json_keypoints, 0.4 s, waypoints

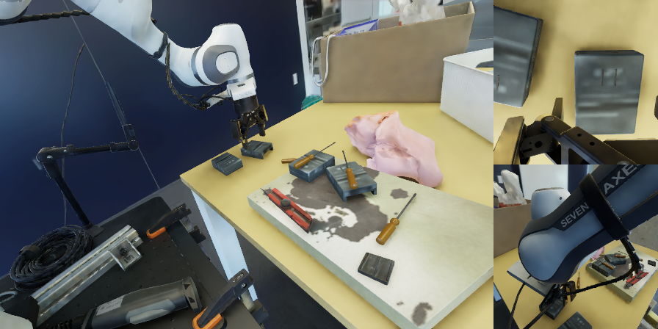R 661 266 41, 0 0 -100, 96 29 0, 87. Camera 294 -361 377, 39 78 -49, 81 -55 -22
{"arm": {"points": [660.6, 266.6, 161.3, 609.7, 250.7, 41.2, 712.0, 281.5, 41.3]}}

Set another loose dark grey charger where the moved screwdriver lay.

{"arm": {"points": [660.5, 266.1, 137.2, 609.5, 250.3, 17.2, 711.9, 281.4, 17.3]}}
